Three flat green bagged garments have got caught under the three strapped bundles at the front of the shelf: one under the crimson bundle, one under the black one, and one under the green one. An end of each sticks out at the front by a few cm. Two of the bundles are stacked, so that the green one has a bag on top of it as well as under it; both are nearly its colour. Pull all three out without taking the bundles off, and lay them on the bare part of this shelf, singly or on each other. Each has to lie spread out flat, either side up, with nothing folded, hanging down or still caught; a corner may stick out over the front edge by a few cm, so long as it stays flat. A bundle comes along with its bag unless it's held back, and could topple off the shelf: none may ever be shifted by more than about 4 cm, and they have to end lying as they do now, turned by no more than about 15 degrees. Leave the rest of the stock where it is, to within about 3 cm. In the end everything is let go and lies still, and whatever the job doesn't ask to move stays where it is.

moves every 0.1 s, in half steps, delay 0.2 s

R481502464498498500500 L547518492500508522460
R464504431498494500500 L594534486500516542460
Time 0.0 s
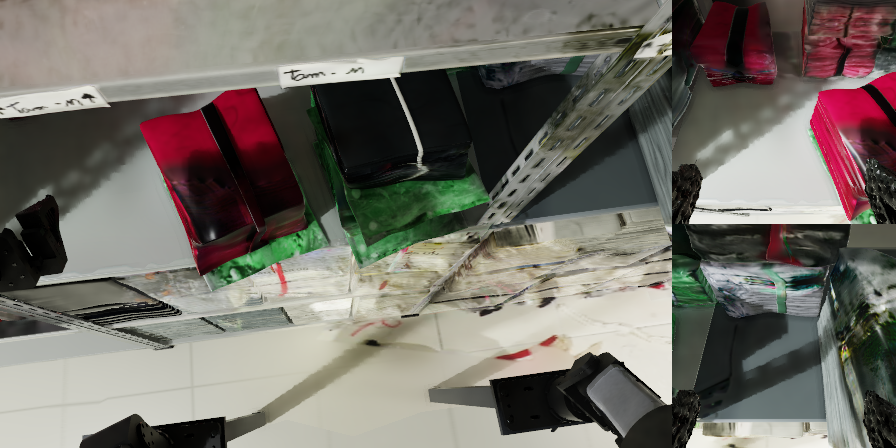C571 R619629324490557582599500512094 L412626299487554583599499515094

R440506401496492502500 L630546477503522560479
R419502389498488502500 L613534473508512567500
R394506401498484506500 L586528481514498571500
R379516414495484510500 L573528488518488572500
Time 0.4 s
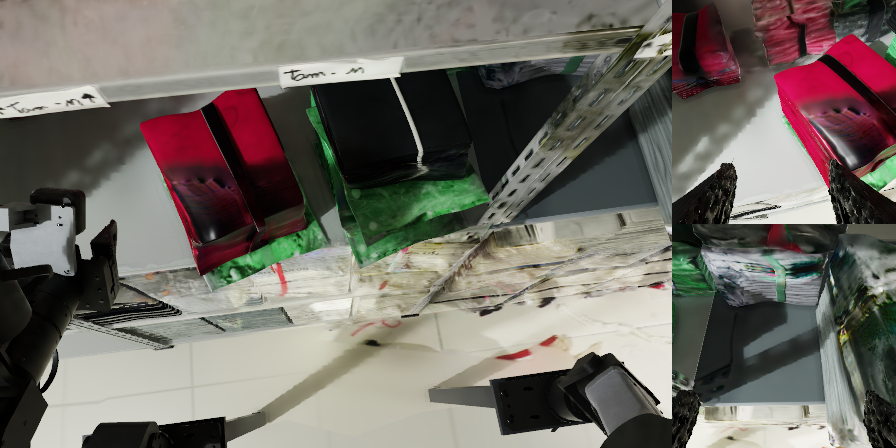C571 R617629314493558581599497510094 L434634295496554584598519492054

R365522433495486512500 L573532492520486570500
R362522446495488512500 L575534494520486570500
R363524460495492512500 L577536494521490566500
R378524470491504511500 L583534493521494564500
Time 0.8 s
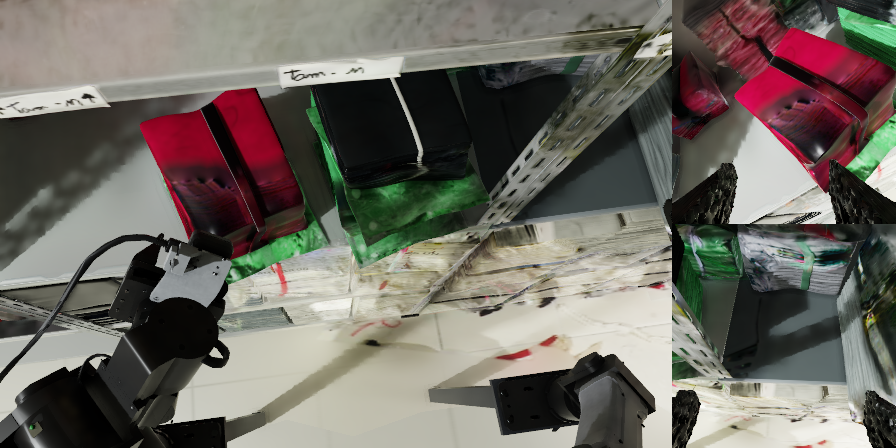C571 R600630302489558581598495517094 L458642292493549587583552478054

R403526486491518511500 L595526498521500558500
R429520506495534510500 L606514503522506550500
R457518533501554510500 L611514511520508546500
R463516553507560511500 L613522515518510546500
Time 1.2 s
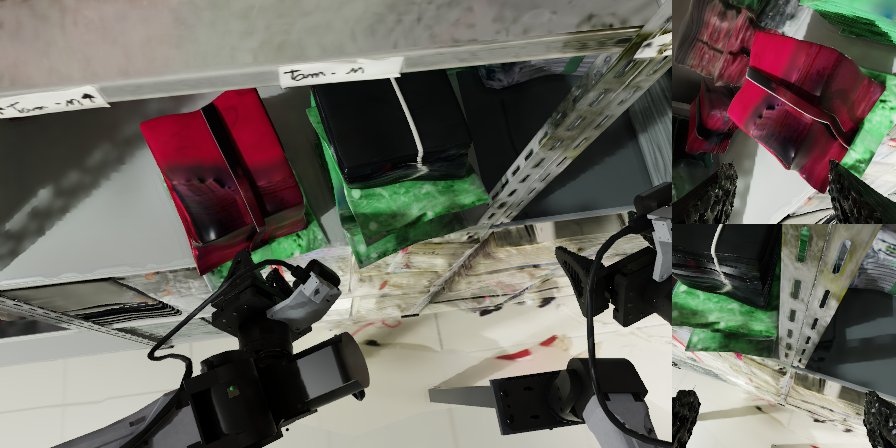C571 R570636293467564570590498544094 L478654291480542589557578475054

R456522571507554513500 L619528522516510544500
R444526574507542513500 L622532526515512541500
R434528573507528517500 L628534533513512537500
R418526569506512519500 L630536535513512537500
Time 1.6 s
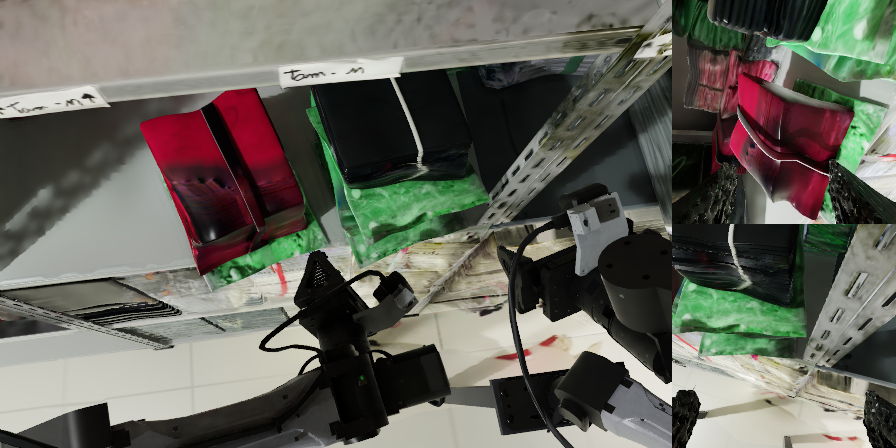C571 R559642295473567569593499536094 L496662292478535591539589475054

R412528569506506521500 L631538537511512537500
R406526566506500521500 L632542535511512537500
R413518553506498521500 L610534533509510531500
R422508542508498519500 L588526531510508525500
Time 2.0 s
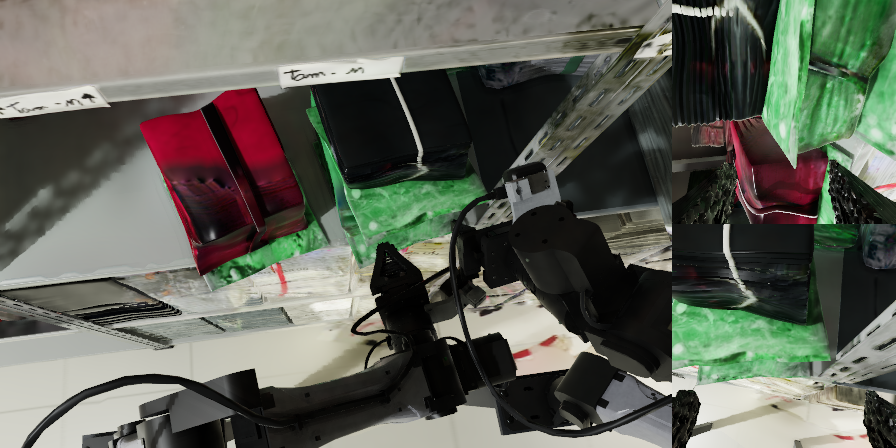C571 R547652306479569569596501528094 L520673299479530593521594474054

R448492526509500517500 L547510520510504519500
R467484515509500515500 L521498512509502515500
R483484509505502510500 L503492506509500513500
R490488505503502508500 L500492504509498511500
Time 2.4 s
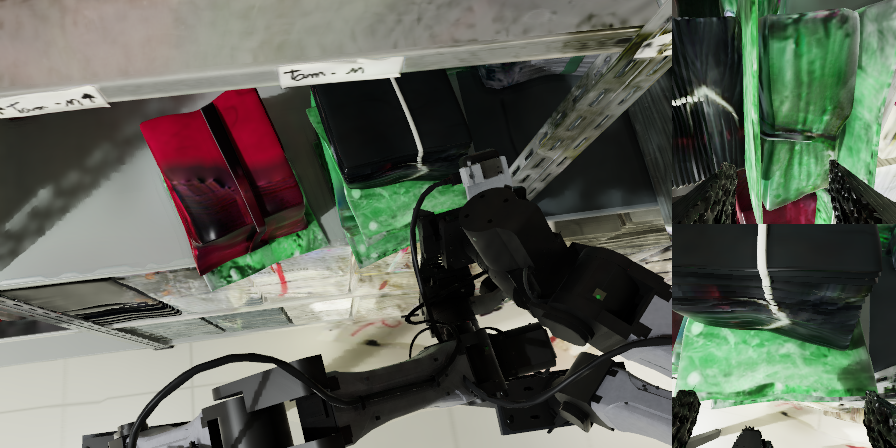C571 R537657312475568569595505530094 L534679303481528594513596474054

R492490503503502506500 L498492504509498509500
R492490501503502506500 L498494504509498509500
R492492501501502506500 L494498501505498510500
R496494502 L496502502503498508500
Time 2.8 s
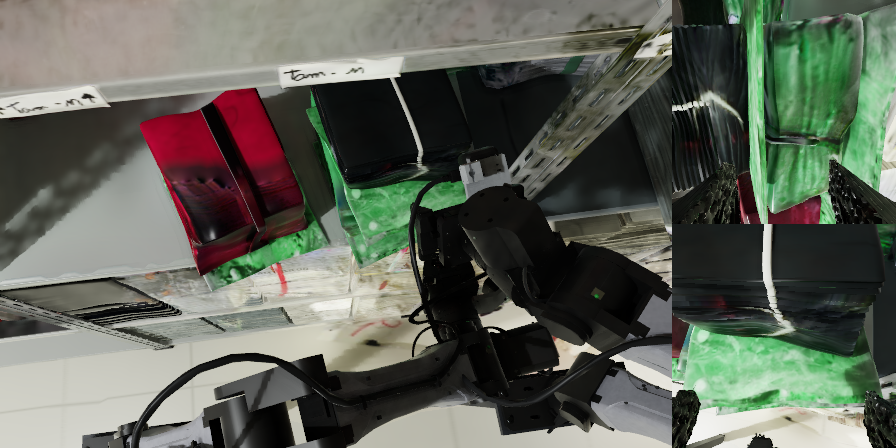C571 R536656313474566570595506529094 L535678303481526595511596475054

R500496502
L494500500
L494500500
hold
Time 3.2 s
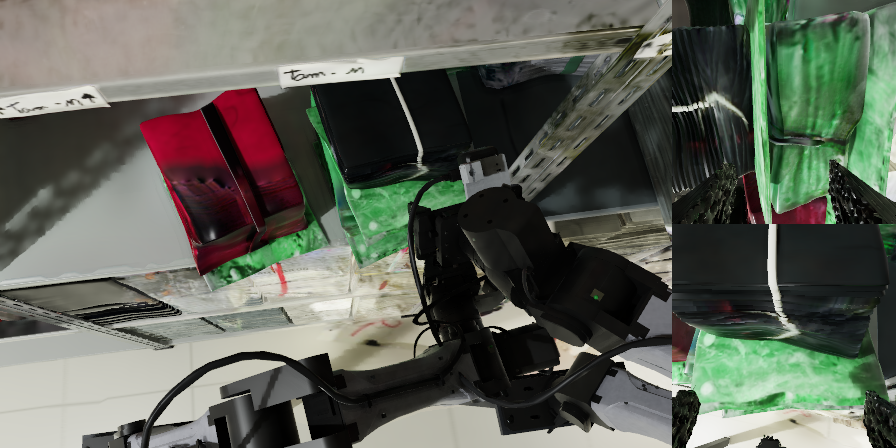C571 R536656313473566570595508529094 L535678304480523595509597478054

hold
hold
hold
hold
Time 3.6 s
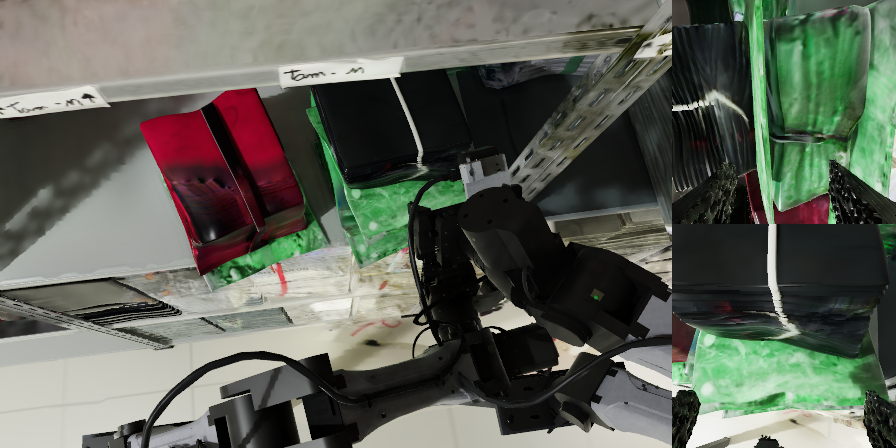C571 R536655313473566570595509529094 L534678304480523595507597478054

R485504515502506500500 L485498513500502498500
R472510528502512500500 L470496524500506498500
R474508526502512500500 L470492520500506498500
R474498528504514502500 L483466535501504490500
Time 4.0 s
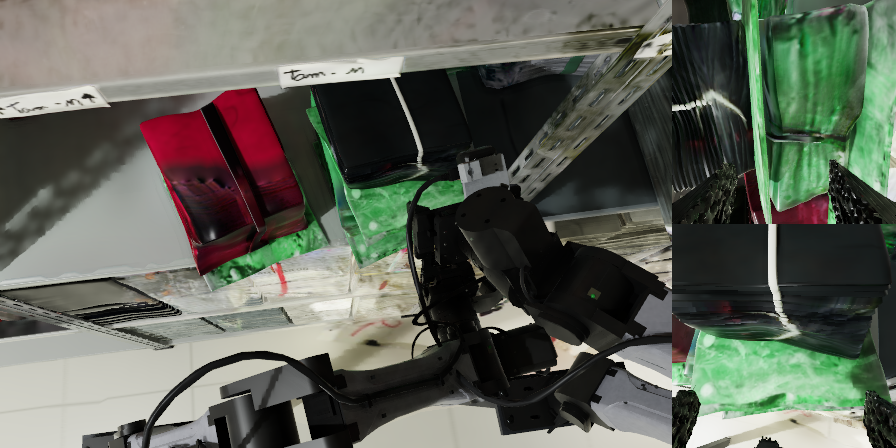C571 R535657313474566570596508528094 L533680303480523595505597477054

R478488528508514505500 L502450542504502480500
R475490530508514505500 L503456538501504482500
R482494525506512502500 L499468532499504486500
R488496521504510502500 L500474526499506488500
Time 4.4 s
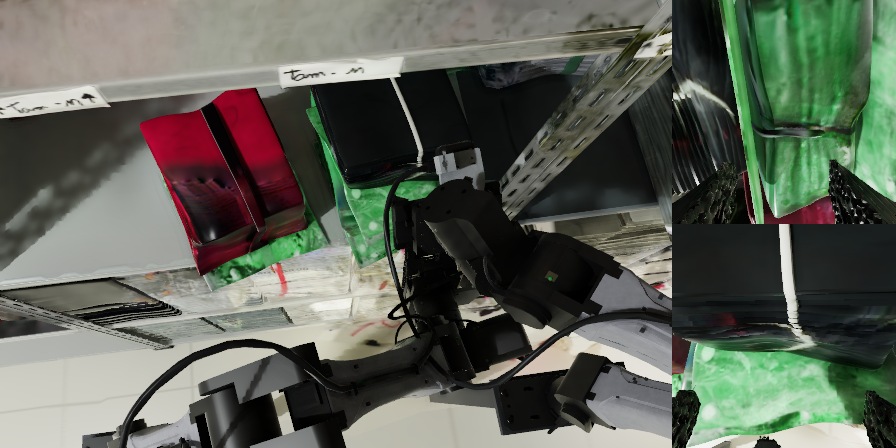C571 R530660317478567571597507523094 L528681308479522595502597478054

R492494519504506502500 L502472522499506488500
R496496520504504502500 L502470522499506488500
R498498520504504502500 L502466524499504486500
R498502520 L500468524499504486500
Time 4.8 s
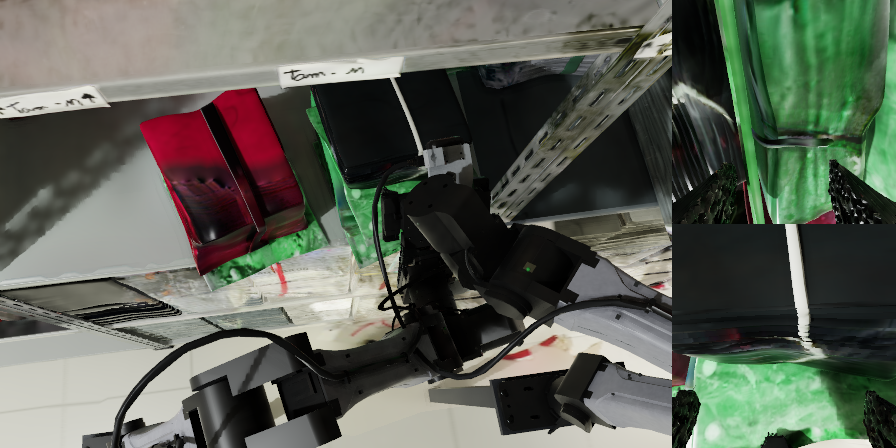C571 R528661319480567572598508520094 L527681311479522595501597478054

R500504518 L498468520499504486500
R505502514 L501468514499506488500
R507502513 L503468508501506488500
R507502511 L506468504501506486500
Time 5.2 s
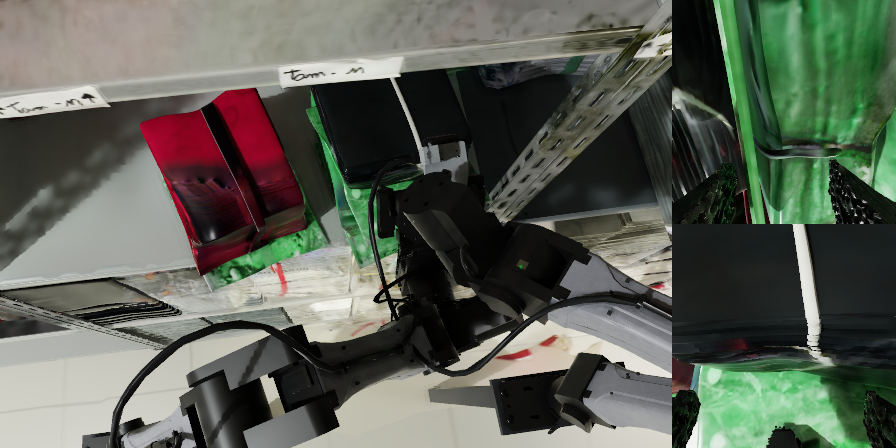C571 R526661320479565573598509520094 L526681314479523595502597477054

R507504509 L506468504501504486500
R509504509 L504468504499504486500
R507504507 L504470504501504488500
R504502504 L504480504501502492500
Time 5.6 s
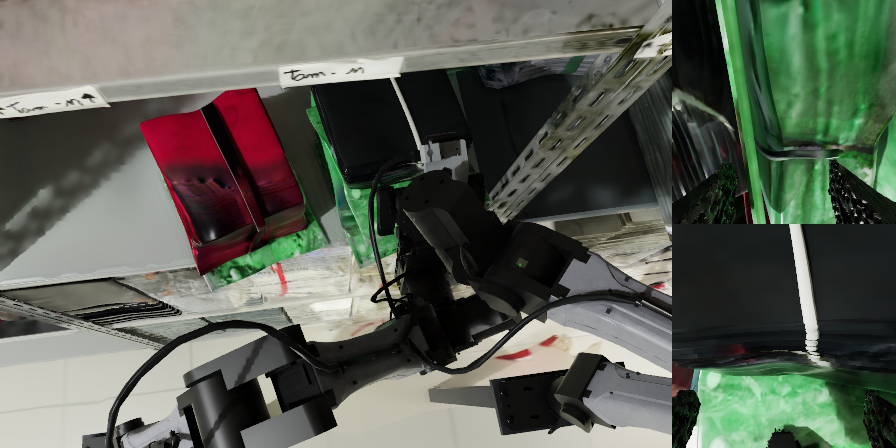C571 R526661321479565573598509520094 L526681314480523595502597477054

L502496502
L502508500
L500508500
L500506500
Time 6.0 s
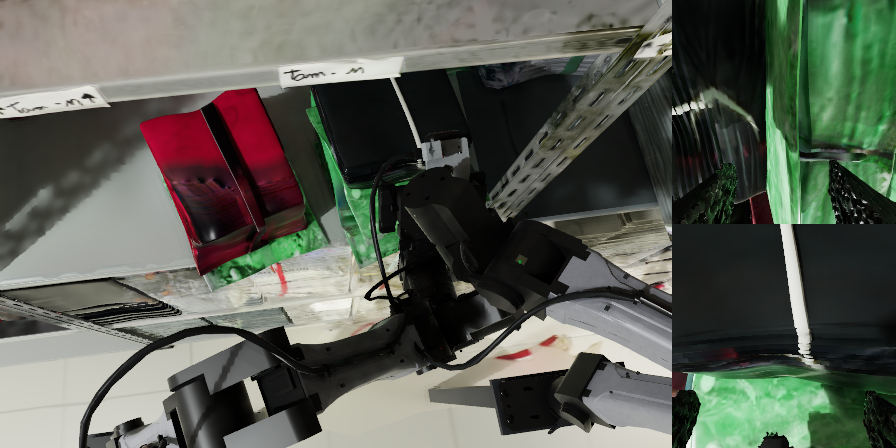C571 R527661322480565573598509518094 L527676315482523596507597478054

L500506500
L500506500
L500506500
L500506500
L500506500
L500506500
R500498504 L500506500500500502460
R499498508 L500506500500500502460
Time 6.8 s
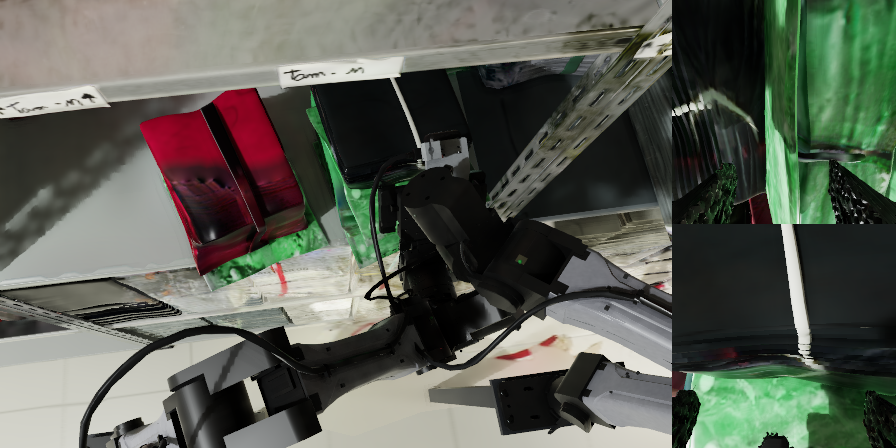C571 R527661322480565573598508519094 L527676315483523596508597478054

R497498510 L500506500500500502464
R495496512 L500504500500500502484
R491492511 L498508500498500502490
R491488513 L498508500498500500491
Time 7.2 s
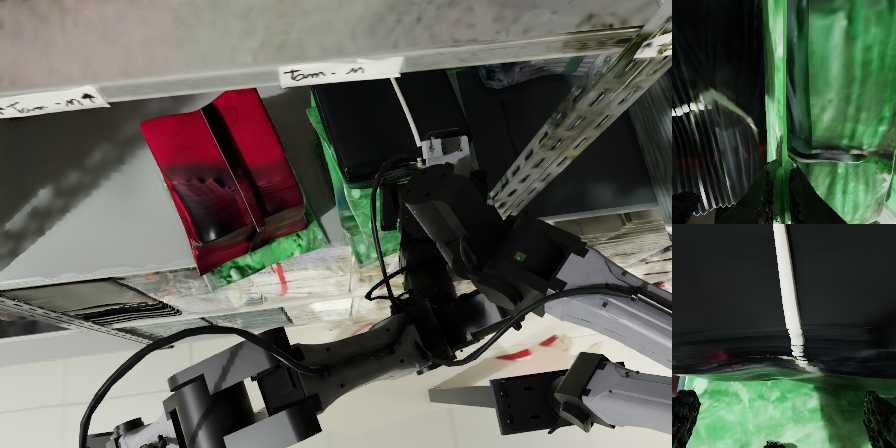C571 R528662323482566573598507518094 L527676315483523596507597478010

R489486511 L505508492498500500491
R489486511 L511508483
R491486507 L516506475
R492488505 L516506471
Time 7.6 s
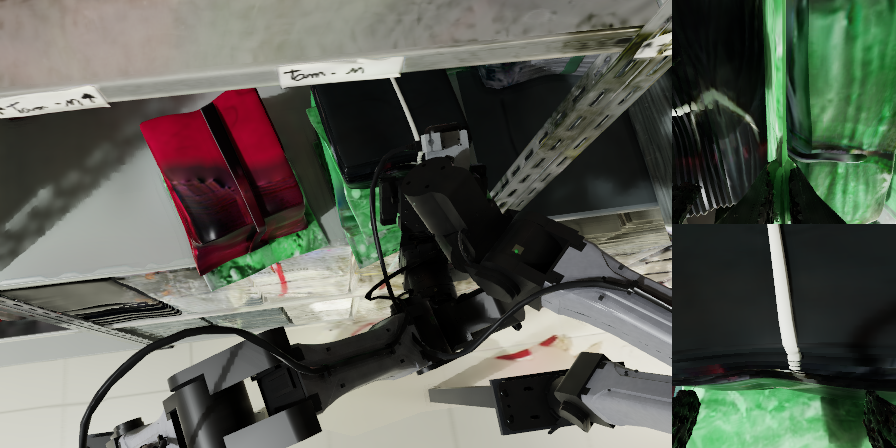C571 R528662325482566573598507518094 L527676315482523596507597478010

R492490503 L515504467
R492488503 L513504463
R492488503 L514502455
R492488505 L516500449
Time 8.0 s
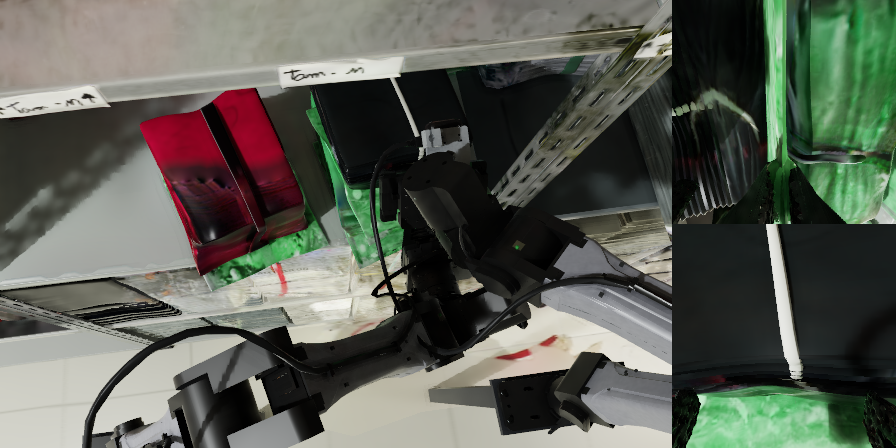C571 R528661326482565573598507517094 L528676315481524595508597477010

R492486505 L519498435
R492486505 L525496422504504504491
R491488507 L530490400504506504491
R491490507 L536486381504508504491
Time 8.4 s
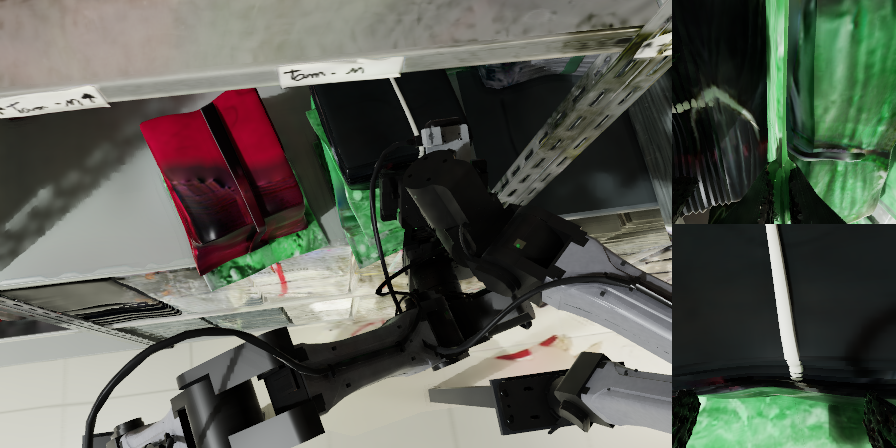C571 R528660326482566573598507518094 L528675314479525594511597476010

R493490507 L542486359502510504491
R495490508 L545484343502510502491
R498492506 L551488326502512502491
R498494504 L548490315502510502491
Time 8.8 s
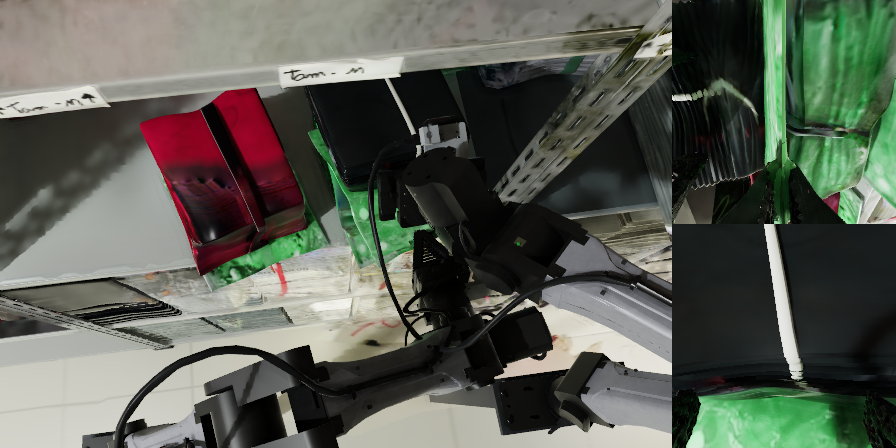C571 R527660326481566572598508519094 L531674304477524594510597478010

R498498500 L534484336490518499491
L519474367478524496491
R498496500 L510464403470526494491
R498496500 L512452423465528487491
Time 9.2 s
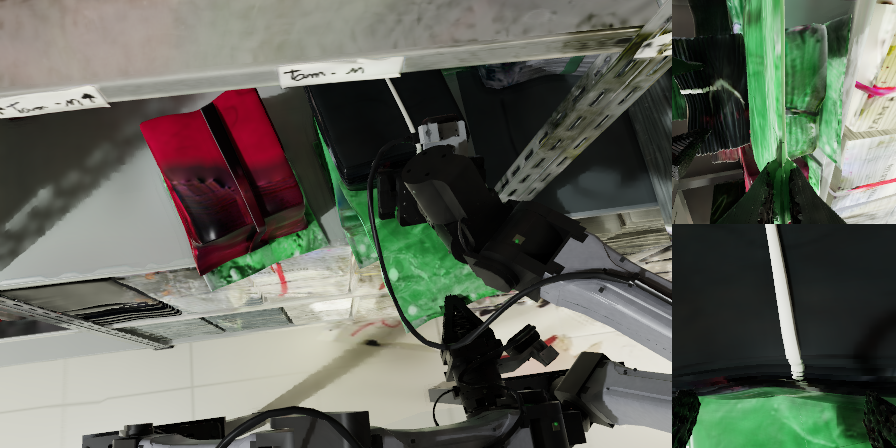C571 R527660326481567572598508519094 L541676281484527595508596474010

R498496498 L519422437473522486491
R498498498 L525406444483516489491
R509492485 L498402458500522496491
R518488471 L464398473512530501491
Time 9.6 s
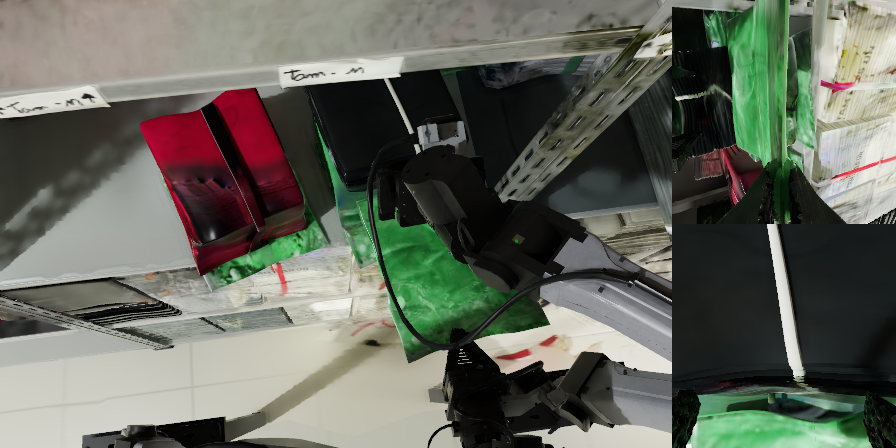C571 R527660326480567572598507520094 L541673271493540591508592461010

R547488444504482502500 L436396479522538504491
R575490418504462504500 L443376481527542494491
R591500397500444502500 L459366485531544485491
R587510395496432500500 L465370487533542485491
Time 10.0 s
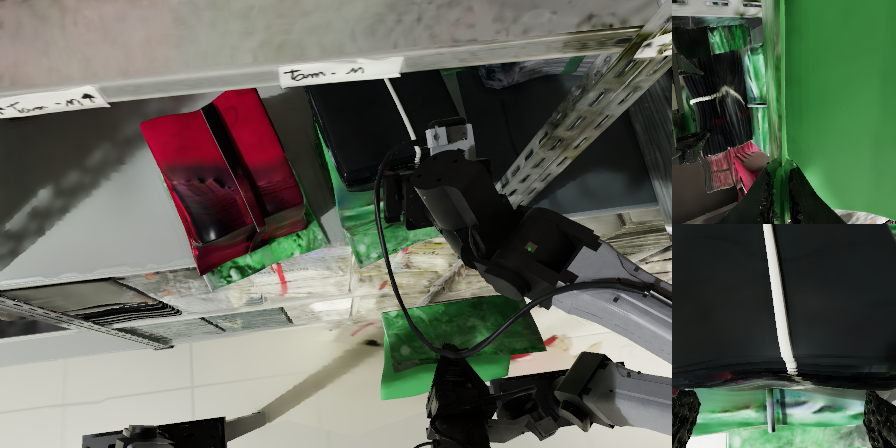C571 R530658323477565573597509522094 L535665265505542591497591458010

R545528415493442493500 L483398491529530486491
R508548430487454489500 L503420492521516486491
R486554449483468487500 L515442493515506485491
R489554459483478489500 L506458495513502489491
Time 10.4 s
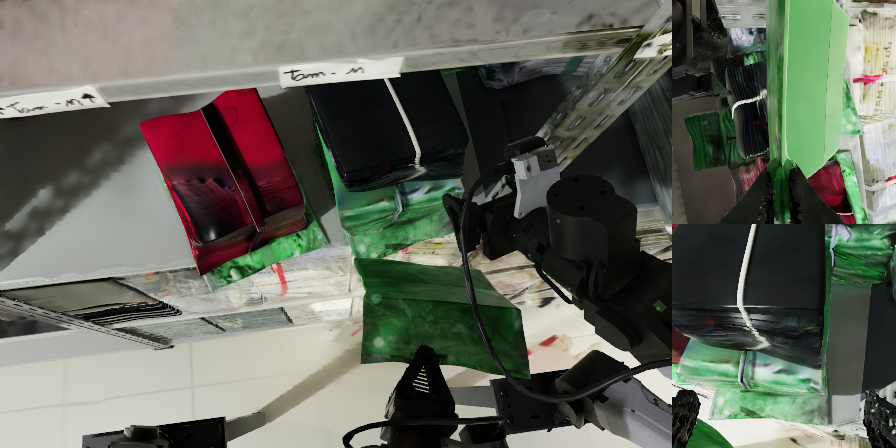C571 R545651314460557572590512541094 L527653264524534591491594467010

R495550463485486491500 L500462496511500489491
R497544468487488493500 L496464498511500489491
R498536472488492495500 L494468498509498491491
R498518480494494498500 L492472499505498490491
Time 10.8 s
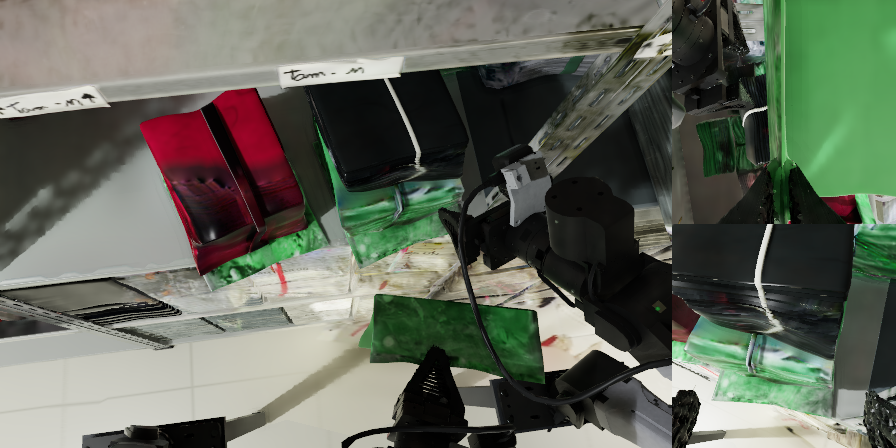C571 R544655312457562566587510548094 L530651263527531591492595470010

R497504490 L496478500503498492491
R500498496 L498486500
L500496500
hold
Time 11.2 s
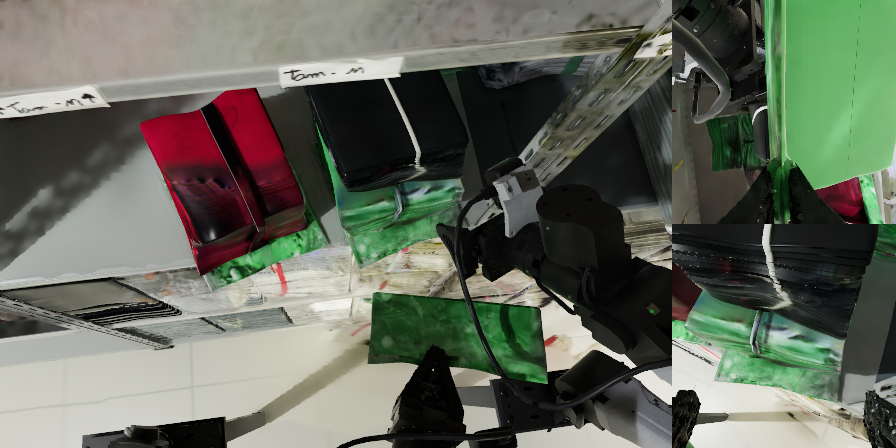C571 R544659309456566561586510550094 L529647263527527592494596474010

hold
hold
hold
hold
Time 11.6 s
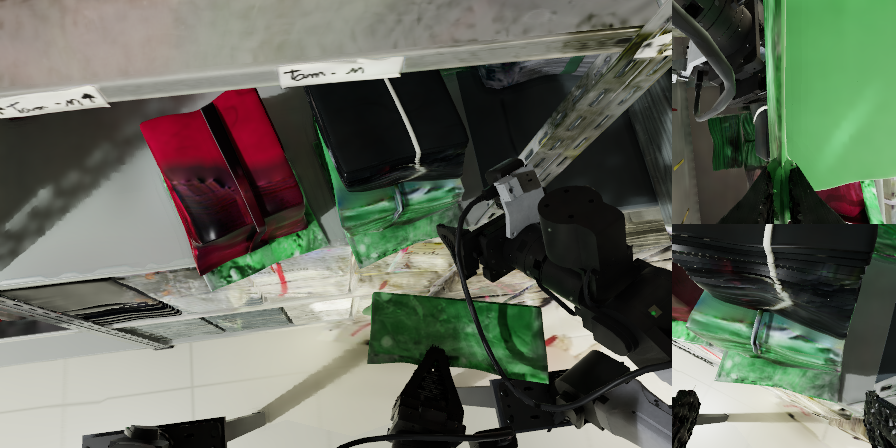C571 R544659309456565562586510551094 L529647263527526593495596474010

hold
hold
hold
hold
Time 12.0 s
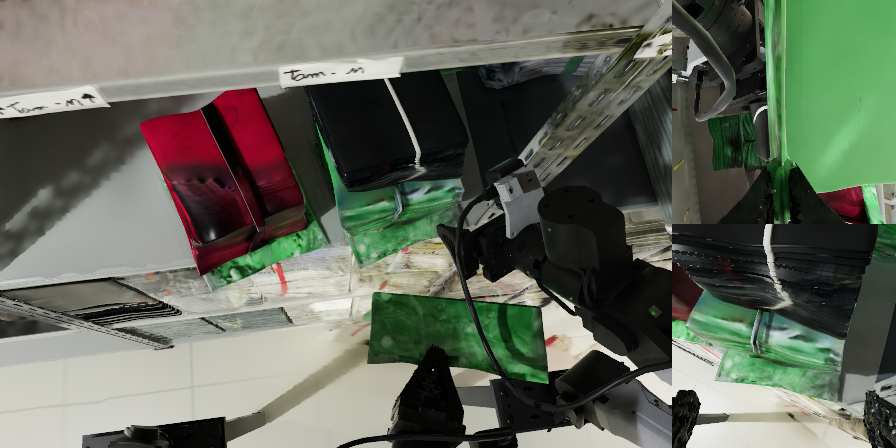C571 R544659309456565562586510551094 L529647263527526593495596474010

hold
hold
hold
hold
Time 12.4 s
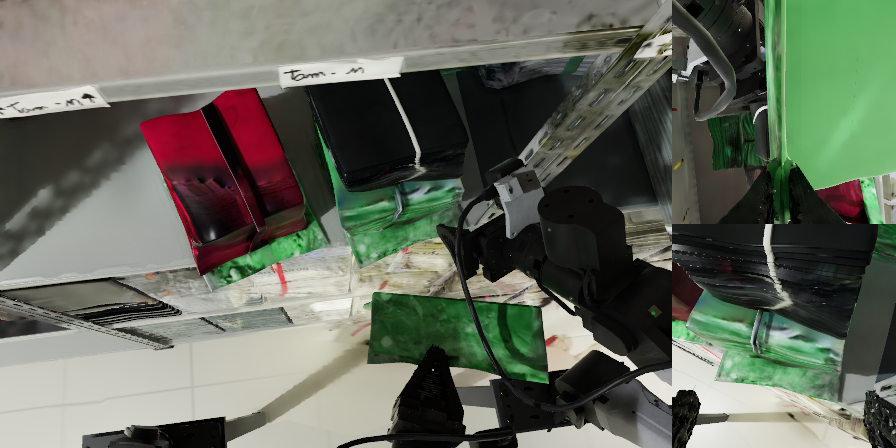C571 R544659309456565562586510551094 L529647263527526593495596474010

hold
hold
hold
hold
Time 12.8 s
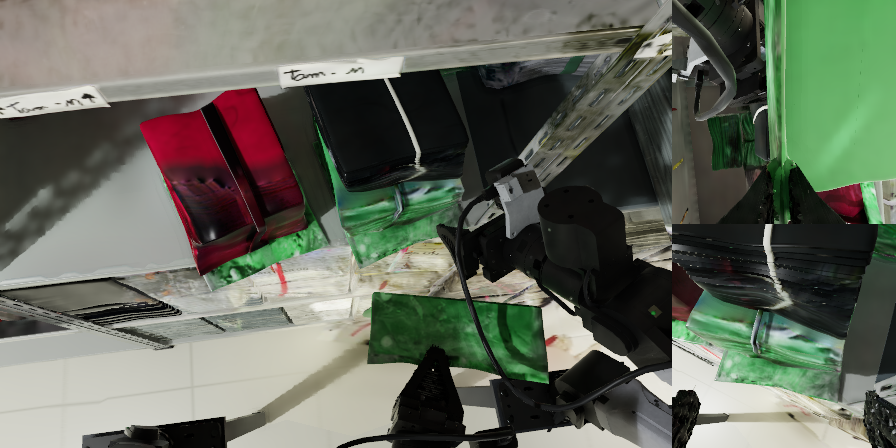C571 R544659309456565562586510551094 L529647263527526593496596474010

L466468503502502500491
L431434508504504500491
L397408513508504501491
L380404518510504505491
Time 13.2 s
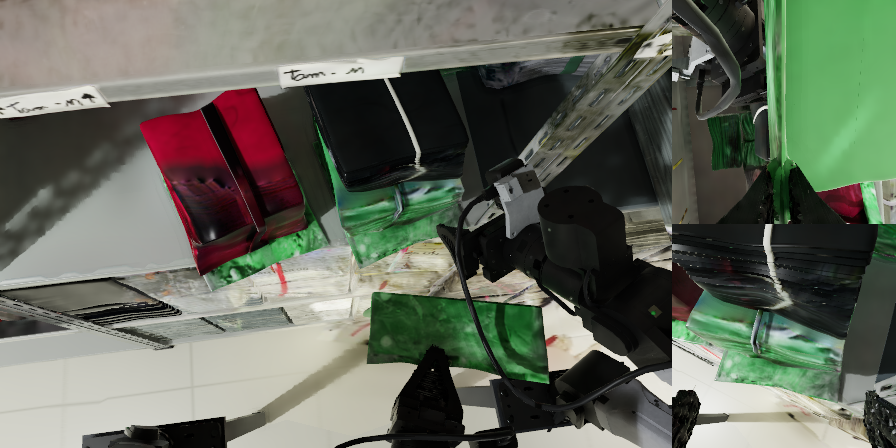C571 R544659309456565562586510551094 L527645263528526592497596473010

L375426528513502513491
L372448538514500521491
L367468551516496525491
L364474565514492525491
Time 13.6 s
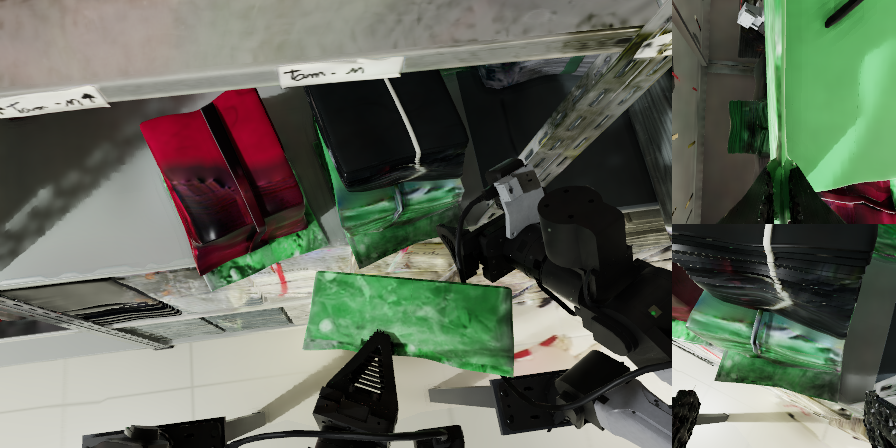C571 R544659309456565562586510551094 L509626265533521592507597475010

L367484573512492523491
L379488574508496519491
L389494575507500517491
L401494576507504515491
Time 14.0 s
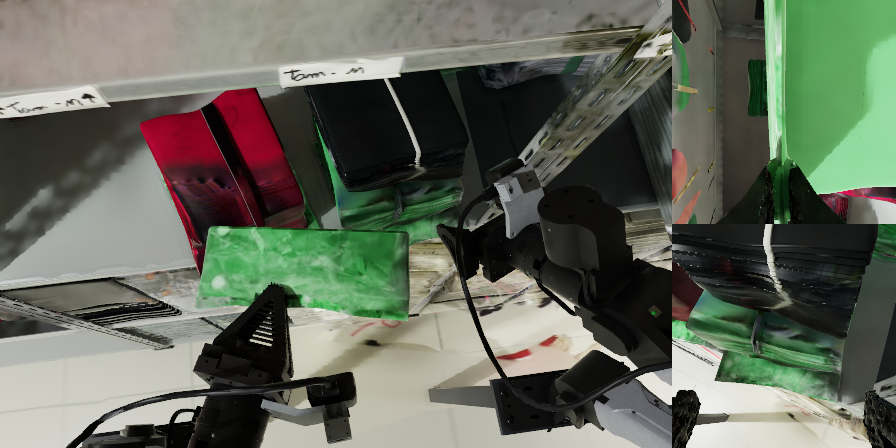C571 R544659309456565562586510551094 L482619277523517596505598481010

L411496575507508515491
L419494576507516513491
L432494575507522511491
L440494575507530507491
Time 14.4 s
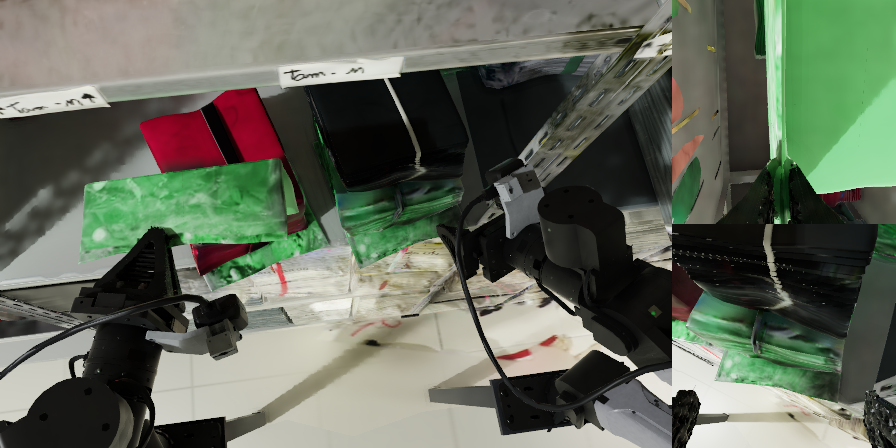C571 R544659309456565562586510551094 L453616290505515599506599485010

L446490574510536505491
L445486580512538503491
L439488581514538503491
L429486580518534505491
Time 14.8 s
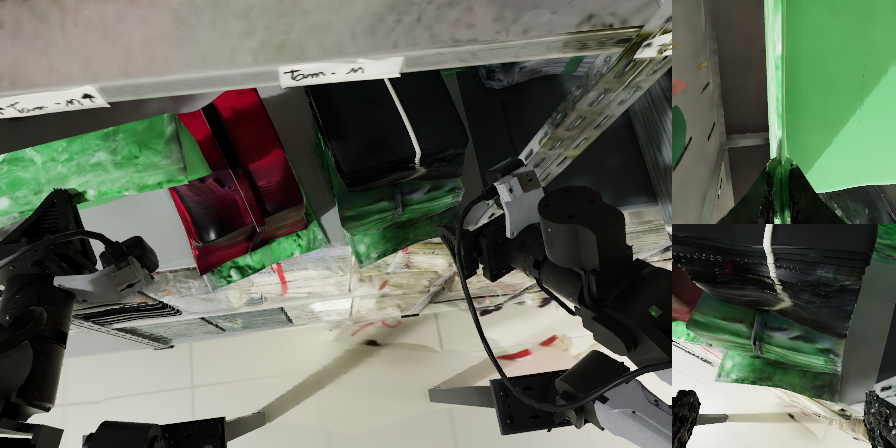C571 R544659309456565562586510551094 L429618300492517598506598483010

L418478573519528508491
L408472569523522510491
L400468568523518512491
L392454567525514516491
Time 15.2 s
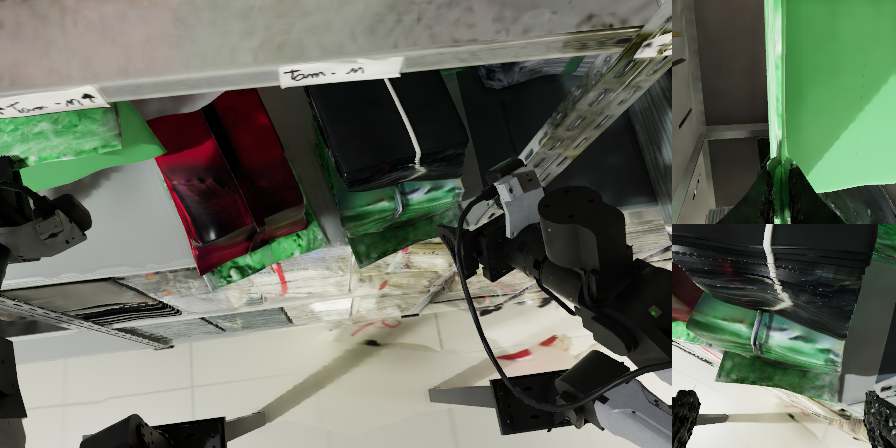C571 R544659309456565562586510551094 L408624312493522597511597479010

L401462576525514518491
L411482583522512520491
L435514587517512517491
L450532590515512515491
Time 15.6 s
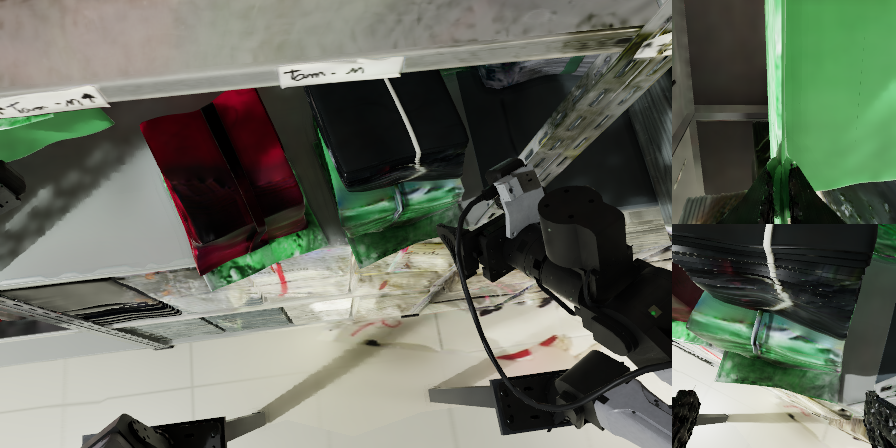C571 R544659309456565562586510551094 L387627323491520598513597481010

L464538589513512515491
L470538592515512515491
L476542592515510517491
L478546593513510517491
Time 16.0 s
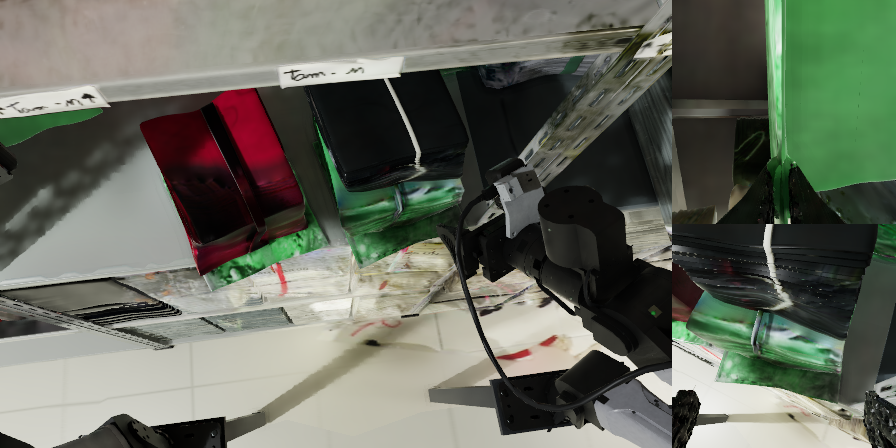C571 R544659309456565562586510551094 L377639335491522597514597480010

L484556567511508515491
L490562543509508513491
L506560504507508513491
L520568476505508510491
